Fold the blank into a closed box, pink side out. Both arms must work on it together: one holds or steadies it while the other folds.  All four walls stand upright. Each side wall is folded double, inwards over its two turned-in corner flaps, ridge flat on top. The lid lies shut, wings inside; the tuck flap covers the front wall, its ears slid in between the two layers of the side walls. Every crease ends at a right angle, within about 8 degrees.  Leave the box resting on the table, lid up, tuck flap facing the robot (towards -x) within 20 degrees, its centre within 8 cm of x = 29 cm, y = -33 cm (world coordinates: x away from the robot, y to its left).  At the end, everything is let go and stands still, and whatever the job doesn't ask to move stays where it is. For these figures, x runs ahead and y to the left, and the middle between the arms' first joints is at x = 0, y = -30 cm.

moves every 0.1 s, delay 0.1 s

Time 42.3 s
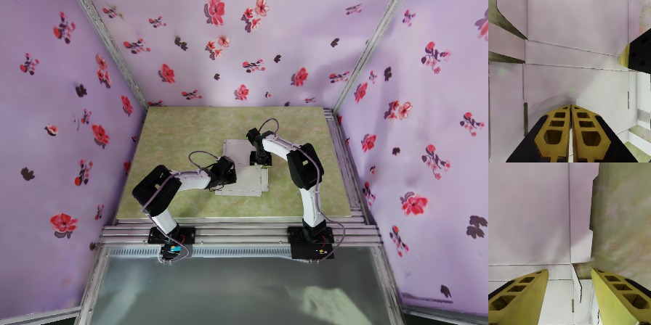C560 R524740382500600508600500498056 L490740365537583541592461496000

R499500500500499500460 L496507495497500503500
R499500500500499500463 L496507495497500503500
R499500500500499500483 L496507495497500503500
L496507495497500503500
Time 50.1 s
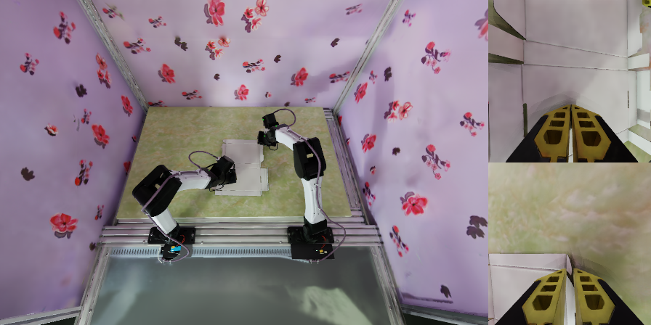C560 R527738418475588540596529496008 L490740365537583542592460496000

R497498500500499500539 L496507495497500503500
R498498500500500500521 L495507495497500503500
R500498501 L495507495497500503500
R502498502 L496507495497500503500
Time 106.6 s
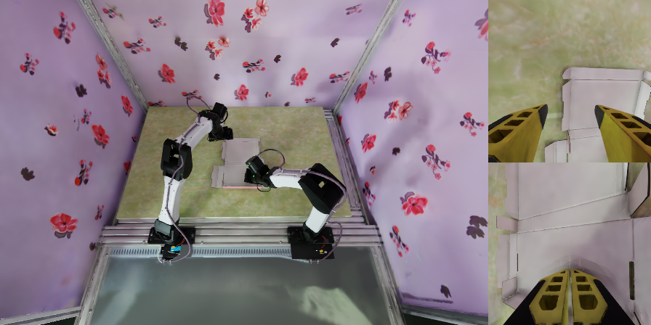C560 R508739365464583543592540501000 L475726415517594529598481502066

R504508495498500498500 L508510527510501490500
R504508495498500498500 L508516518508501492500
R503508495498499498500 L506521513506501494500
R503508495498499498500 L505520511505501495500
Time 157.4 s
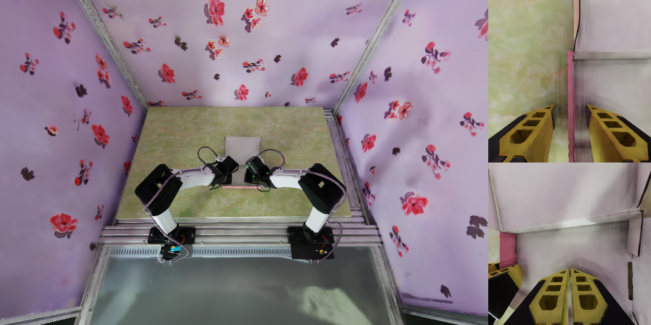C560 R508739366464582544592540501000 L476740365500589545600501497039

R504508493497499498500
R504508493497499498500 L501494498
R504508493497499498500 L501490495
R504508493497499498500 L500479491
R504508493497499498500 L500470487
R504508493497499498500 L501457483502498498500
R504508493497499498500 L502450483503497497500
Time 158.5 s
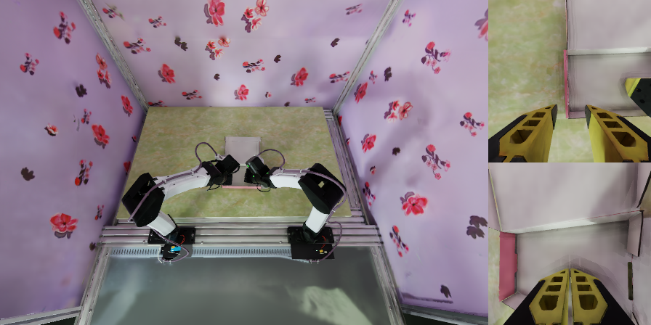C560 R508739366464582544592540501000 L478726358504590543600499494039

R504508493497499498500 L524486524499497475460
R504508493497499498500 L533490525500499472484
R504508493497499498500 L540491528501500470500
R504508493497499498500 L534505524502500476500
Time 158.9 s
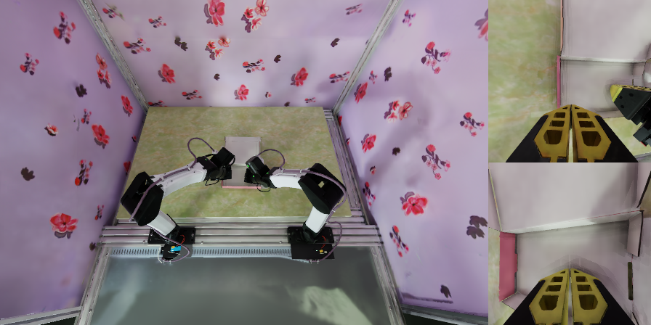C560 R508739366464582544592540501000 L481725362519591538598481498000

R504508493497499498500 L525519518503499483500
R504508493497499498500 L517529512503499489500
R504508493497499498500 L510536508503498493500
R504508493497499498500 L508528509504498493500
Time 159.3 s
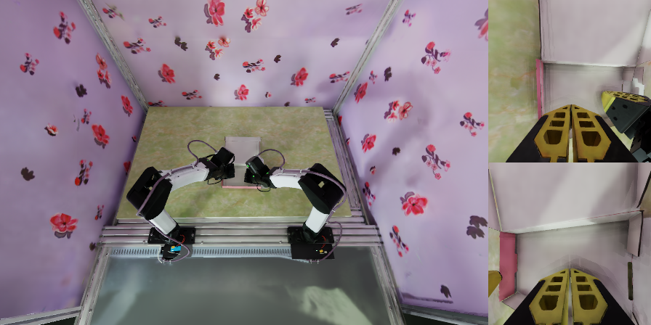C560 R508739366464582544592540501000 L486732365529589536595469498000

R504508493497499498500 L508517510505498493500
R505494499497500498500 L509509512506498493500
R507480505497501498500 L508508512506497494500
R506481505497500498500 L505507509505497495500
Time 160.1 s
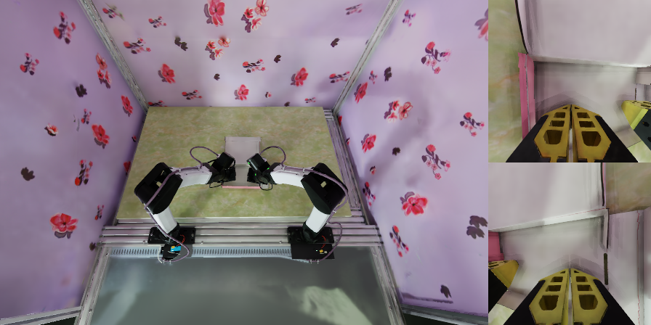C560 R514738363473590536595531494000 L488740367533587538594466497000

R497436513510498509540 L500504503501498497500
R510444512512498509540 L500504503501498498500
R511456510512498509540 L499504501
R516466506511497507533 L498504500
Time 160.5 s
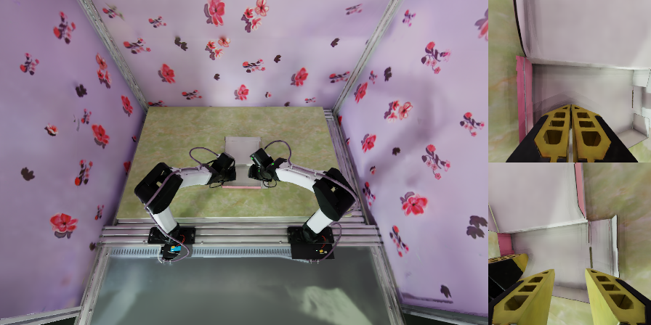C560 R519729363475590536595529493043 L489740368534585540593464497000

R518469505511496507525 L498504499
R512468507511496508509 L497504499
R513464509513495509500 L497505499
R512464509514494508500 L497504499
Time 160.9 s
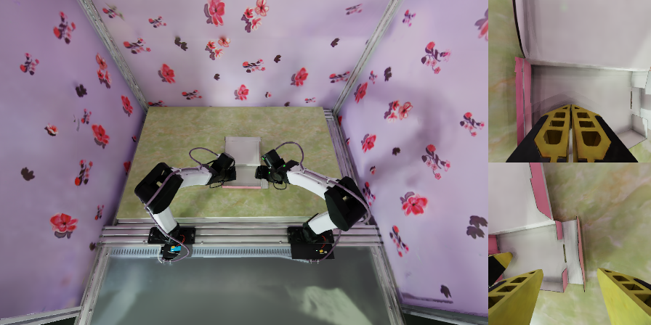C560 R530728361479590537596526490072 L489740368535584541593463497000

R510467509513495508500 L497504498
R498477511512494508495 L497504498
R486487513512494509495 L497504498
R482493514511494509500 L497504498
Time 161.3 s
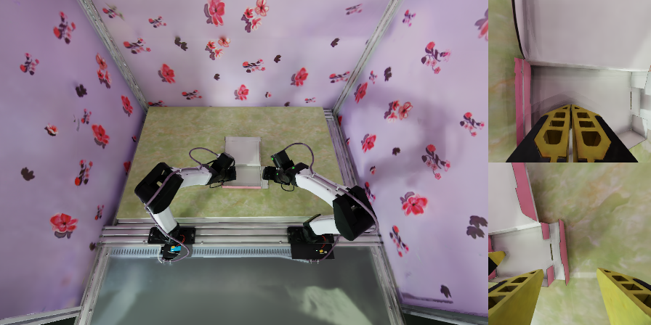C560 R538728359480590538596525491069 L489740368535584541593463497000

R479485519513495511500 L497504498
R476482525515495512500 L497504498
R475481526515495512500 L497504498
R476483525514495511500 L497504498
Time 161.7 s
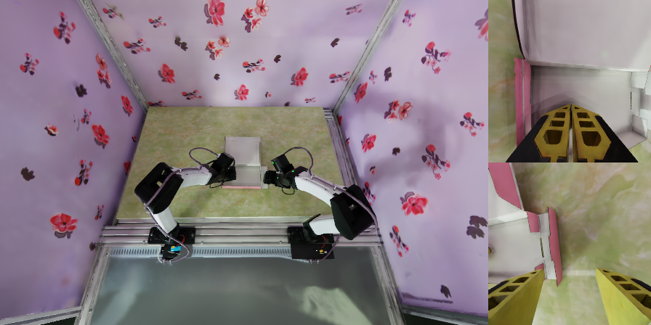C560 R539733357481591536597524491068 L489740368535584541593463497000

R476482525514496511500 L497504498
R476481525514496511500 L497504498
R476481525514496511500 L497504498
R476482524514496511500 L497504498
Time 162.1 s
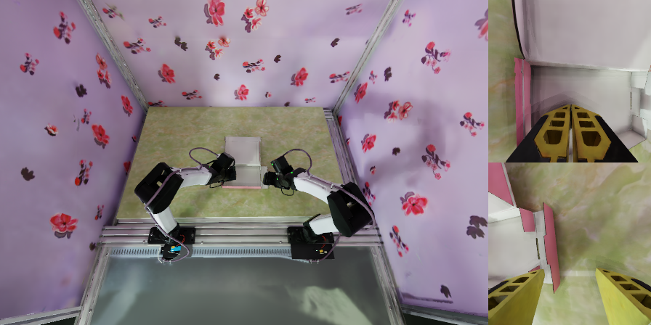C560 R539736357481591536597524492068 L489740368535584541593463497000

R477480524514496511500 L497504498
R477477524514496511500 L497504498
R477475524514496511500 L497504498
R477475523513496511500 L497504498
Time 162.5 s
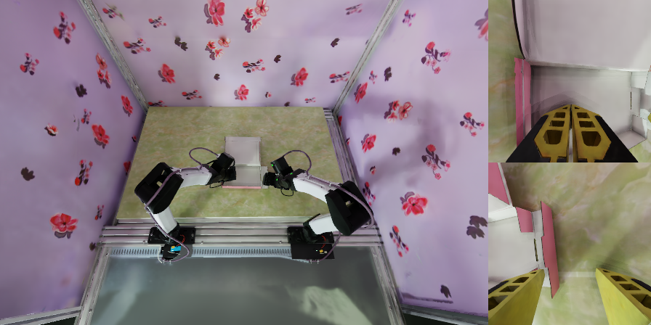C560 R539738357480591537597525492068 L489740368535584541593463497000

R478476522513496510500 L497504498
R479476521512496509500 L497504498
R483478519511497508500 L497504498
R486480517509498507500 L497504498
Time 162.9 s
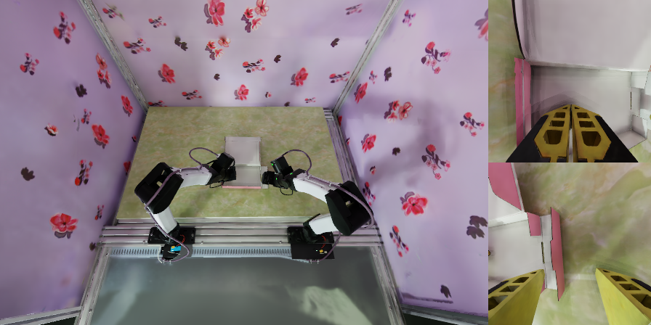C560 R537736359476589540596528494068 L489740368535584541593463497000

R489482515508499506500 L497504498
R492485512506500504500 L497504498
R495489508504500502500 L497504498
R497494505 L497504498
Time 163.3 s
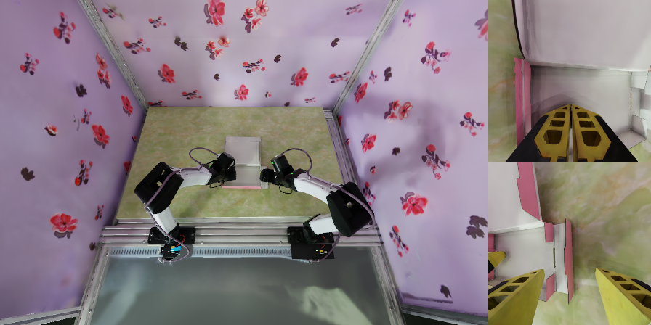C560 R534733362471585545594533498068 L489740368535584541593463497000

R500498502 L497504498
L497504498
L497504498
L497504498
R500505500500500500485 L497505498
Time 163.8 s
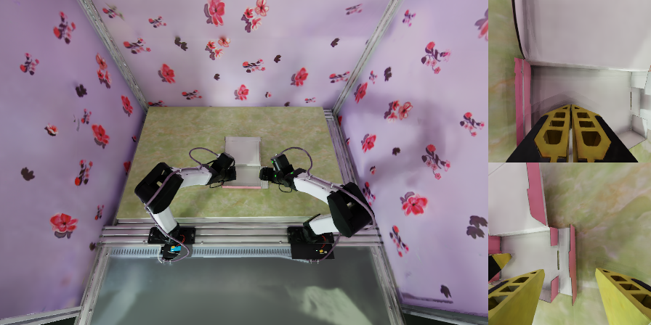C560 R533731363470584546594534498068 L489740368535584541593463497000

R499508500500500500485 L497506498
R498511500500500500492 L497506498
R499515498 L497506497
R500520496498499498500 L496506497
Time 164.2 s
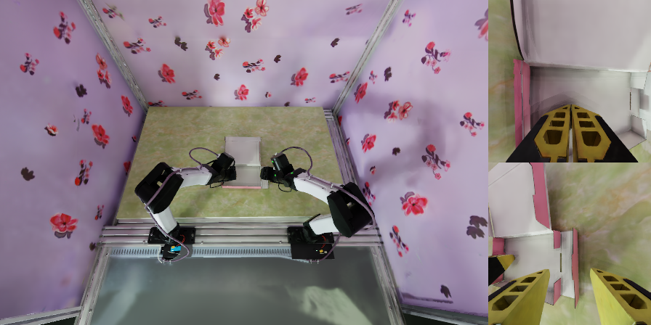C560 R533730365469582548593536499053 L490740368536584541593462497000

R500524494496499498500 L496506497
R501524492496499497500 L496506497
R503523490496499497500 L496506497
R504520490496500497500 L496506496
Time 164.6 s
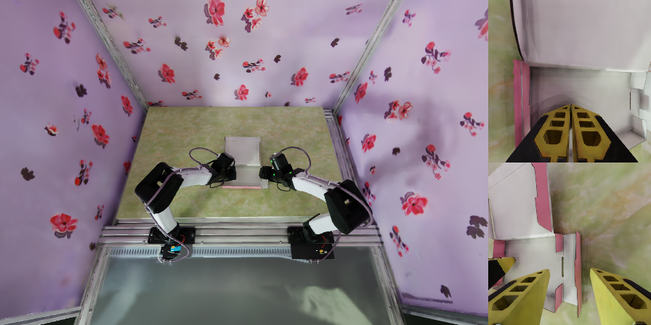C560 R531731366468581549593536500053 L490740368536584541593462497000

R505519490495500497500 L496506497498499502500
R504519490495500497500 L496506497
R505519489495500497500 L496506496498500502500
R504517490495500497500 L496506496498500502500
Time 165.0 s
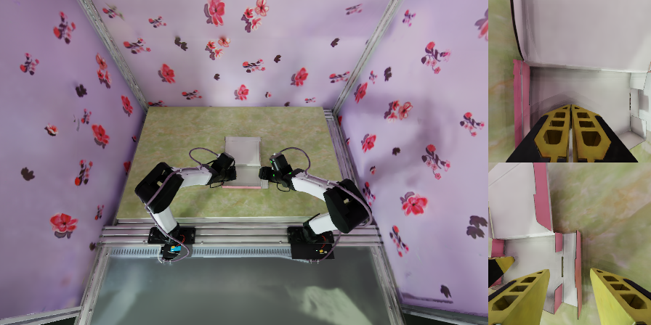C560 R531733365468582548593536500053 L490740368536584541592462497000

R503510494497500498500 L496506496498500502500
R501503498 L496506496498500502500
L496506496498500502500
R501501499500501500460 L496506496498500503500
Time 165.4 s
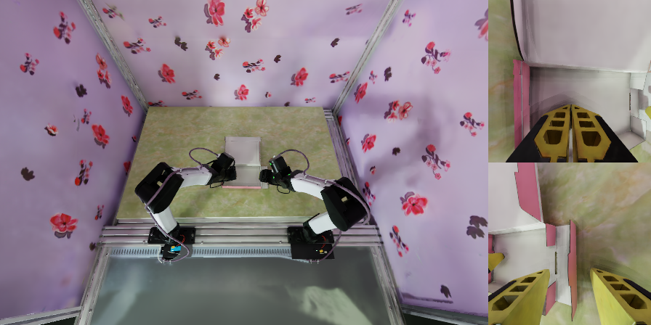C560 R532736363470584546594534500053 L490740368536584541592462497000

R501501499500501500460 L496506496498500503500
R501500500500501500468 L496506496498500503500
R500499501500501500487 L496506496498500502500
R498498501 L496506496498500503500
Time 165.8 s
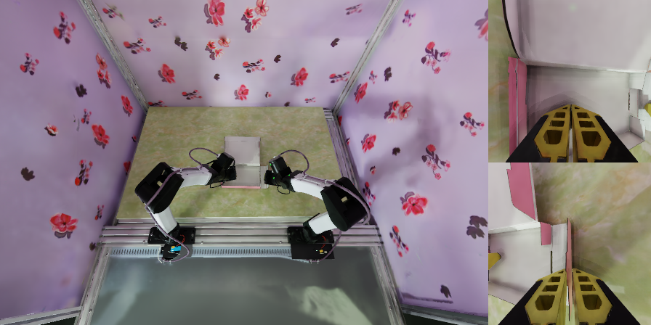C560 R533737363472584546595532499003 L490740369536584542592462497000

R497498501 L496506495497500503500
R497498501 L496506495497500503500
R497498501 L496506495497500503500
R497498501 L496506495497500503500
R497498501 L496506495497500503500
R497498500 L496506495497500503500
R497498501 L496506495497500503500
R497498501 L496506495497500503500
R497498501 L496506495497500503500
R497498501 L496506495497500503500
R497498501 L495506495497500503500
R497498501 L496506495497500503500
R497498501 L496506495497500503500
R497498501 L496506495497500503500
R497498501 L496506495497500503500
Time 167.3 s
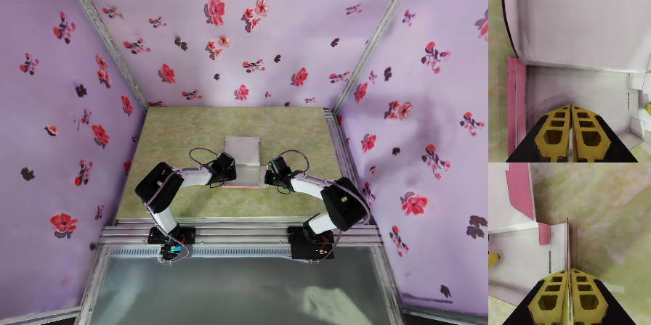C560 R533737363472584546595532498001 L490740369536584542592462498000

R498498500 L496506495497500503500
L496506494497500503500
L497506494497501503500
L497506494497501503500
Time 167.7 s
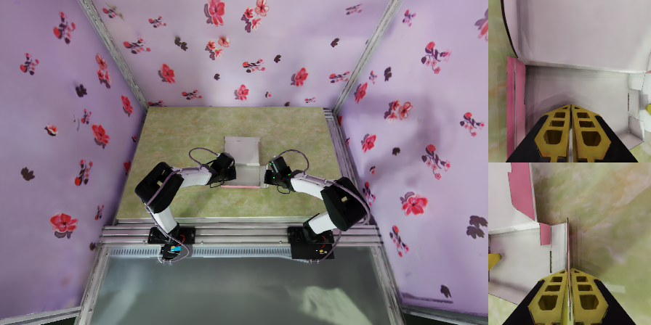C560 R533737363472584546594533498001 L489740369536583542592462498000

R499496499 L496507494497501503500
R498493499500500501500 L497508494497501503500
R497489499 L497508494497501503500
R496486499 L497508494497501503500
R494483498 L497508494497501503500
R491482498 L497508493497501503500
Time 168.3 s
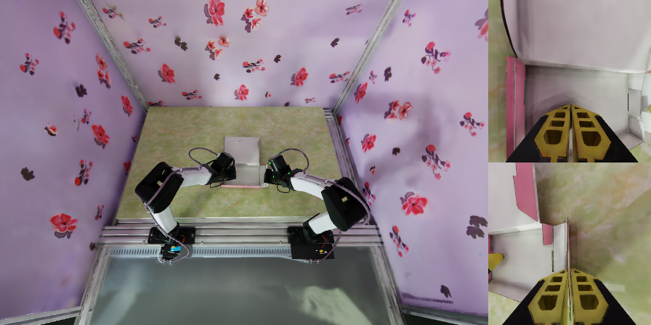C560 R532735364471584545594533498001 L489740369536583542592462498000

R491484497 L497508493497501503500
R492488497 L497508493497501503500
R499494496501502495500 L497508493497501503500
R503499496501502493500 L497508493497501503500
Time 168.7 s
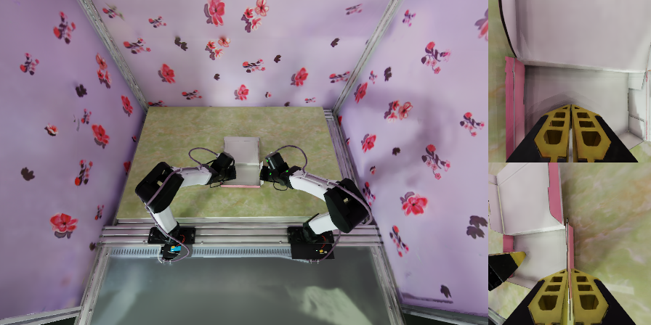C560 R525729364465582545592540499001 L489740369536583542592461498000

R505501497501502492500 L497508493497501503500
R504502498501502492500 L496508492497501503500
R502502498501501493500 L496508493497501503500
R500502498501501493500 L496508493497501503500
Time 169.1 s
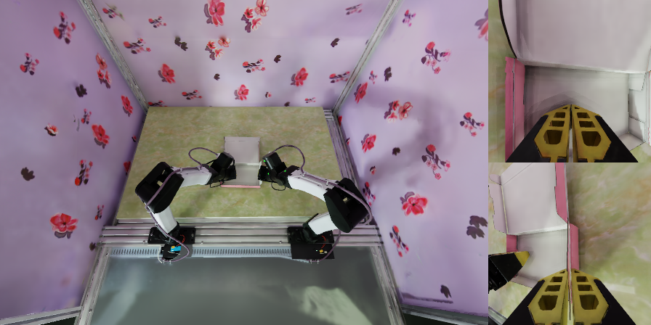C560 R524728364466582545592539498001 L490740369536583542592461498000

R501502498501501494500 L496508492497501503500
R502502499501501495500 L496508492497501503500
R503501499501501496500 L496508492497501503500
R503500499501500496540 L496508492497501504500
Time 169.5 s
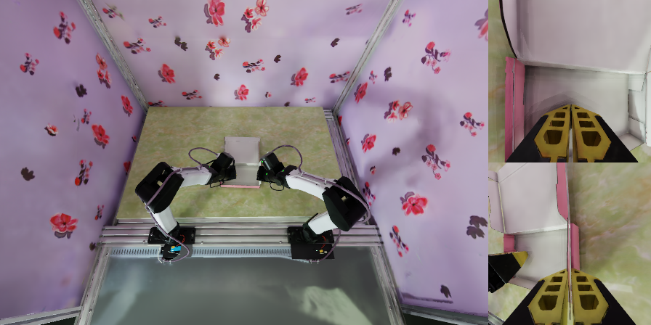C560 R523729364468583545593537498001 L490740369536583542592461498000

R503500499501500496540 L496508492497501504500
R506501500502501495524 L496508493497501503500
R512506501501503494500 L495508493497500503500
R513506500501503494500 L495508493497500503500
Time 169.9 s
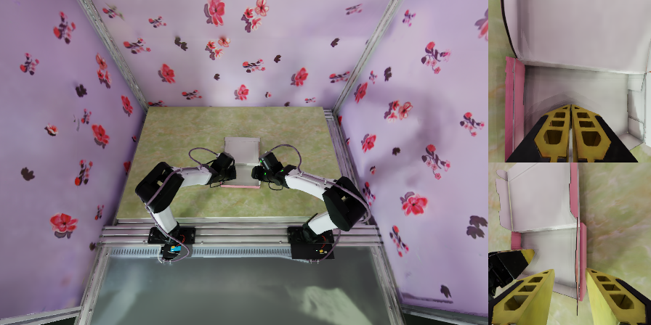C560 R520727363465582545592539500040 L490740369536583542592461498000

R512506500501503494500 L496508493497501503500
R511506499500502495500 L496508493497501503500
R509506498500501496500 L496508493497501503500
R506505498 L496508493497501503500
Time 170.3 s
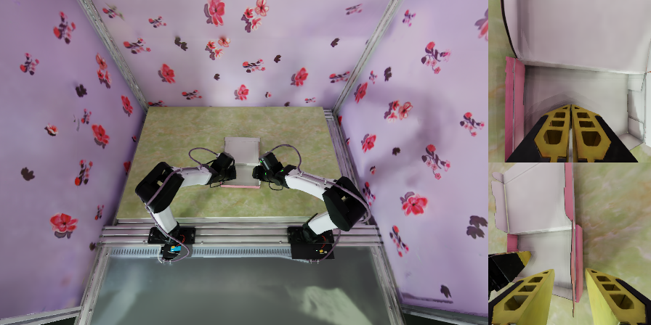C560 R522728364469583546593536499040 L490740369536583542592461498000

R505504498 L496508493497501503500
R503503498 L496508493497501503500
R502502499 L496508492497501503500
L496508493497501503500
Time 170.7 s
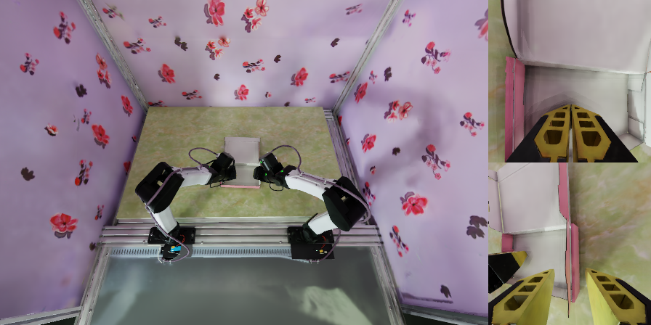C560 R523729363471584546594534498040 L490740369536583542592461498000

L496508492497501503500
L496508493497501503500
L496508493497501503500
R489498501 L496508493497501503500
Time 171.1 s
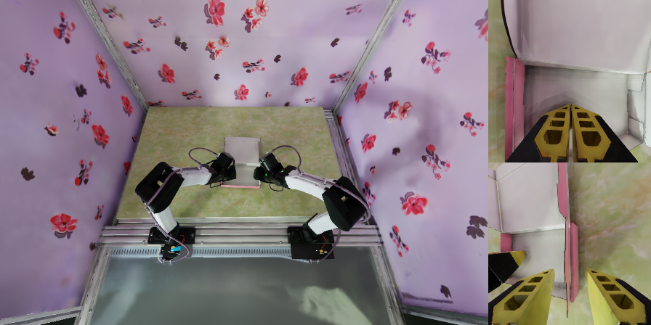C560 R523729363471584546594534498040 L490740369536583542592461498000

R481496502 L496508492497501503500
R482496503 L496508492497500503500
R478492506 L496508493497500503500
R479490509501503502500 L496508493497501503500
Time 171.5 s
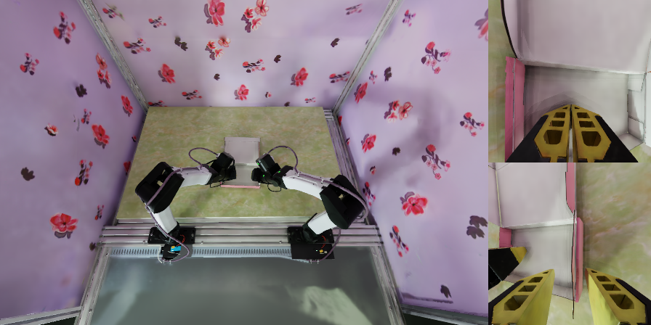C560 R520730362471585544595532501040 L490740369536583542592461498000

R479490509501504502500 L496508493497501503500
R482492508500504502500 L496508493497501503500
R486495507500504503500 L496508493497501503500
R488499506501504503500 L496508492497501503500
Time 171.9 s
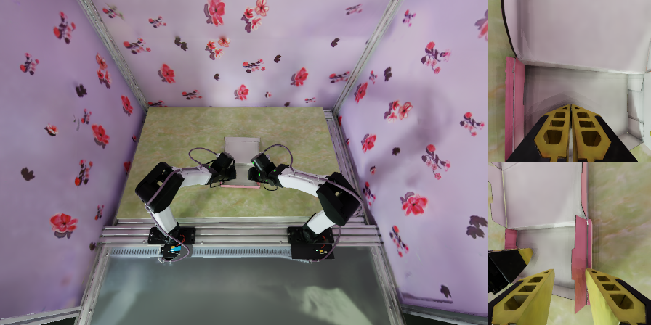C560 R516729363471585545595532501040 L490740369536583542592461498000

R491502506501503503500 L496508492497501503500
R490503506501503503500 L496508493497501503500
R490504507502503503500 L496508493497501503500
R490503507502503503500 L496508493497501503500
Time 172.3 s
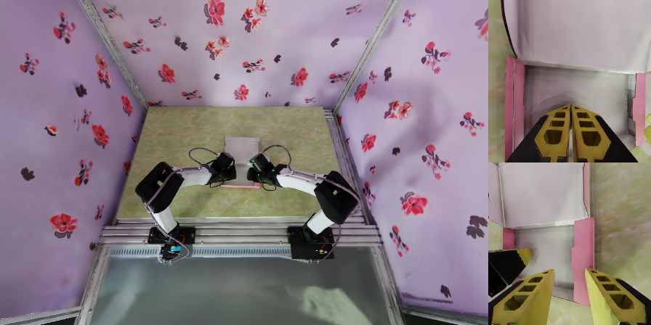C560 R515730363472585544595531500040 L490740369536583542592461498000

R492502506501503503500 L496508492497501503500
R494502505501503503500 L496508492497501503500
R494502505500503503500 L496508492497501503500
R494502504500503503500 L496508493497501503500
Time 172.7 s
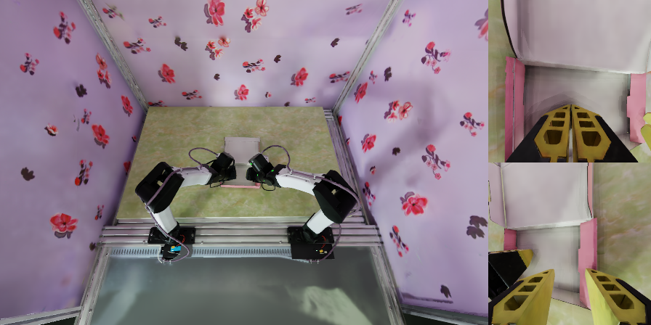C560 R514730363471585545595532501040 L490740369536583542592461498000

R495502504500503503500 L496508493497501503500
R496501503500502502500 L496508493497501503500
R497501502 L496508492497501503500
R498501501 L496508492497501503500
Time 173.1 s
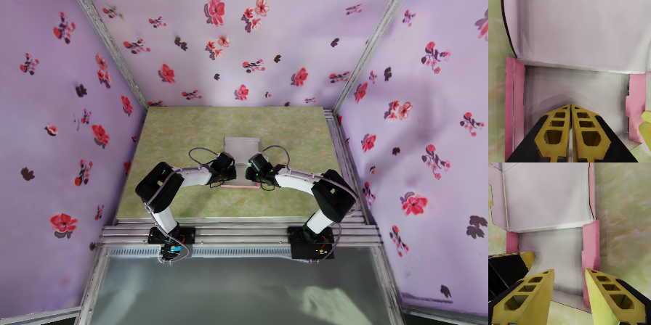C560 R513731364470584546594534499040 L490740369536583542592461498000

L496508493497501503500
L496508493497501503500
L496508493497501503500
L496508492497501503500
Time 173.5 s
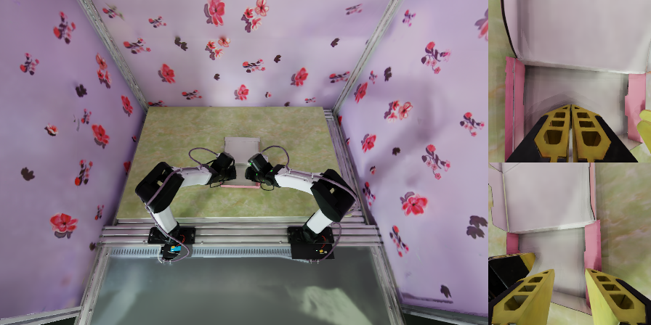C560 R513731364470584546594534498040 L490740369536583542592461498000

L496508493497501503500
L496508493497501503500
R502484500 L496508492497501503500
R504469499 L496508493497501503500
R504470500 L496508493497501503500
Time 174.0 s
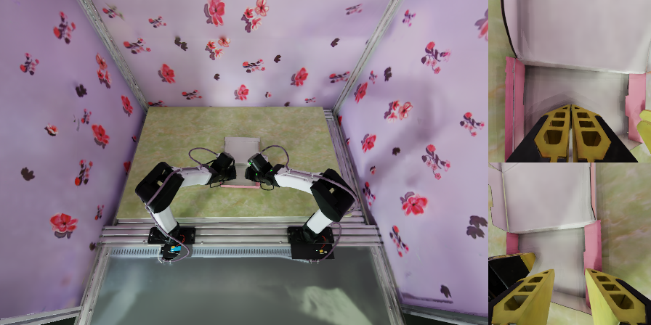C560 R513730364471584545594533498040 L490740369536583542592461498000

R503474500 L496508493497501503500
R510483499502500495493 L496508493497501503500
R515489499502500488493 L496508492497501503500
R519489502503500483495 L496508492497501503500
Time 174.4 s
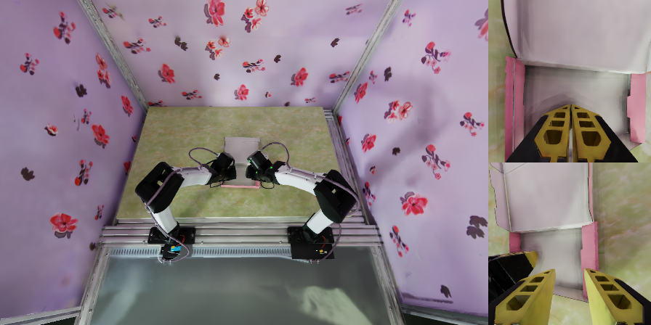C560 R514727364474586544595530497035 L490740369536583542592461498000

R520491502503499480500 L496508492497500503500
R524498500502498477500 L496508492497501503500
R526503499501498475500 L496508493497501503500
R523502498500498480500 L495508493497501503500
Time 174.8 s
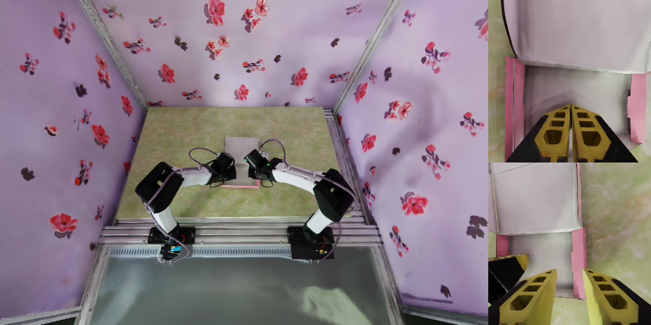C560 R518726365489588545599514497033 L490740369536583542592461498000

R516501499501498487500 L496508492497501503500
R511501500501498492500 L496508492497501503500
R508503501501498495500 L496508493497501503500
R506506500501498495500 L496508493497501503500
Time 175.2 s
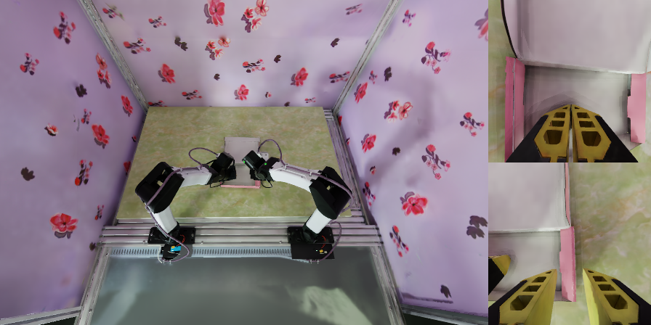C560 R521728364498589545600504496033 L490740369536583542592461498000

R506508500501498496500 L496508492497501503500
R505508500501498497500 L496508492497501503500
R505506500502497498500 L496508492497501503500
R504504500502497498500 L496508492497501503500
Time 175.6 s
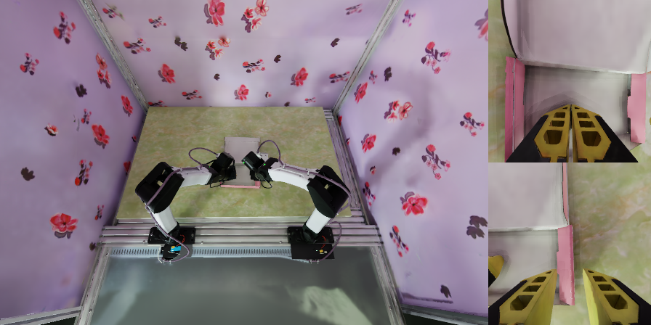C560 R522730364500590544600502496033 L490740369536583542592461498000

R503502500502498498500 L496508493497501503500
R503500501502498498500 L496508493497501503500
R503500501502498498500 L496508493497501503500
R503500501502498498500 L496508493497501503500
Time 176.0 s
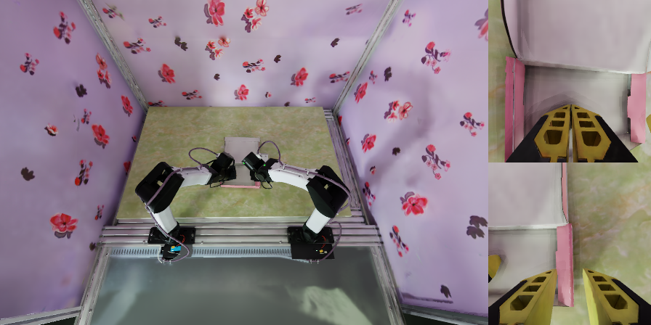C560 R522731364500590544600501497033 L490740369536583542592461498000

R503500501 L496508493497501503500
R502500500 L496508492497501503500
L496508492497501503500
L496508492497501503500
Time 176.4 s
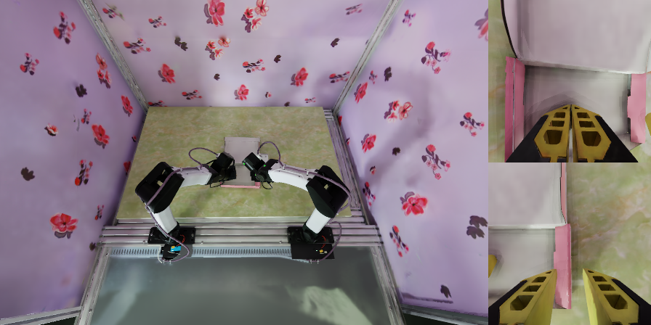C560 R523731364501589545600499498033 L490740369536583542592461498000

R500498500 L496508493497501503500
R500498500 L496508493497501503500
L496508492497501503500
R500498500 L496508492497501503500
R500498500 L496508492497501503500
R500498500 L496508492497501503500
R500498500 L496508493497501503500
R500498500 L496508493497501503500
R500498500 L496508492497501503500
R499498500 L496508492497501503500
R499498500 L496508492497501503500
R499498500 L496508492497501503500
L496508492497501503500
R500503500 L496508493497501503500
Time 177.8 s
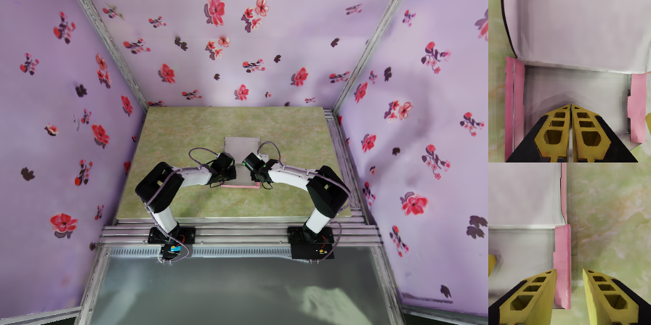C560 R523731364501589546600499499033 L490740369536583542592461498000

R500508500 L496508493497501503500
R500513500 L496508493497501503500
R499515500 L496508493497501503500
R498513501 L496508492497501503500
